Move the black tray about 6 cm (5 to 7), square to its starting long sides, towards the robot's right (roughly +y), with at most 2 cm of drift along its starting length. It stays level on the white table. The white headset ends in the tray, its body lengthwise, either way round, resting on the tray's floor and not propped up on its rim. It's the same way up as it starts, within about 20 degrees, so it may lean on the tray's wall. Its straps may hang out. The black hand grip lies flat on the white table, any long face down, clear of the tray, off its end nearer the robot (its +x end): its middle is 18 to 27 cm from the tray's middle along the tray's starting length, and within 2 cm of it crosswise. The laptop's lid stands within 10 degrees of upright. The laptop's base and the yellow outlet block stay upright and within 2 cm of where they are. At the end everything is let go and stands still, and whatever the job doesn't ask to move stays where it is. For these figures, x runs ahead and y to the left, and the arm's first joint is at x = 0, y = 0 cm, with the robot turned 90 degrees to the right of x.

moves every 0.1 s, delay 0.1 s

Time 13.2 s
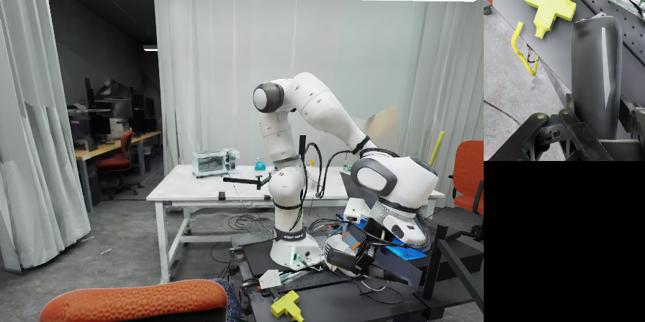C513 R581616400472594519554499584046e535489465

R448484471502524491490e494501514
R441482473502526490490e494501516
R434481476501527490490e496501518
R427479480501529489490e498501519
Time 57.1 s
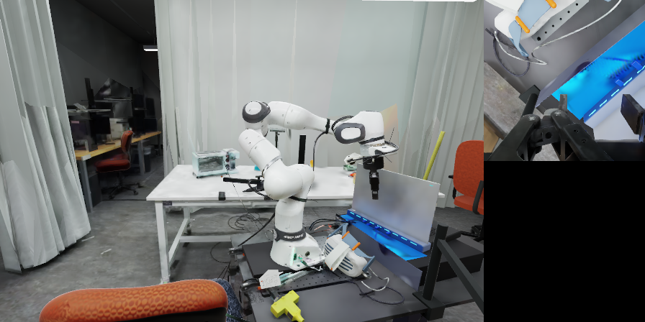C513 R636592475511599488553505585060e516517522

R462518480499553498500e492546530
R462518481499553498500e495544528
R462519482500553498500
R463519483500553498500
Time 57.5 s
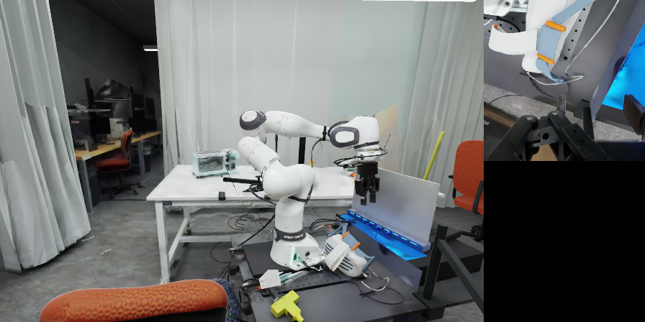C513 R626597469502598481588507546062e514528530

R463519483500552498500
R464519483500552498500
R464519484500552498500
R465520485501553498500
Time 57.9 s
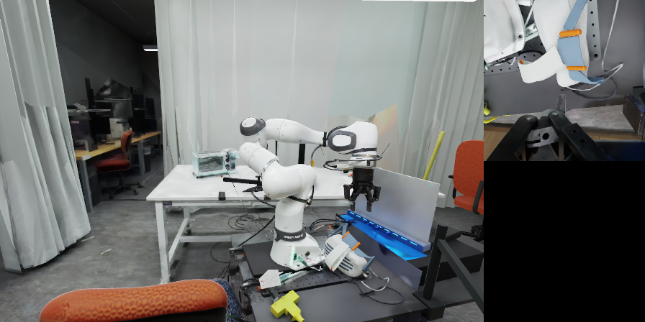C513 R615602463492598479600507496062e516536536

R465520486501553498500
R468522488501550498505
R471523490501547498505
R480527496501539498500
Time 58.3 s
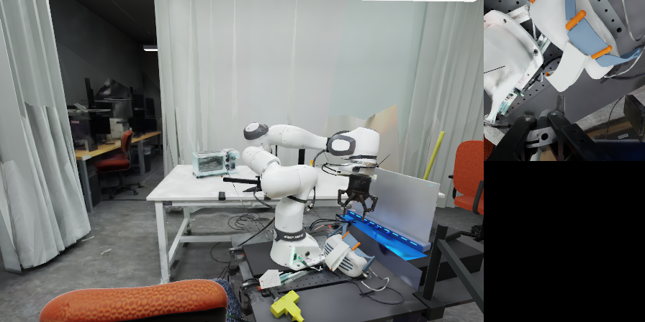C513 R606607457483597483585506447065e522543541

R488531501502532498500
R497534508502521498500e507505503
R503535512502514498500e504501501
R507532513503508497500
